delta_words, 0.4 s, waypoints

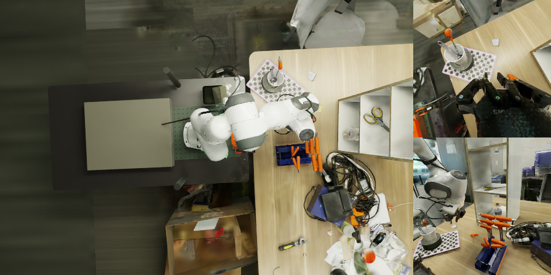R 427 1807 159, 8 88 48, 92 11 -37, 30. Camera 1996, -4 100 -1, 100 4 0

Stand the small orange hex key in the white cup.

R right 74 down 63 near 41 tipnear 27 cw 12 tipleft 10 close 1
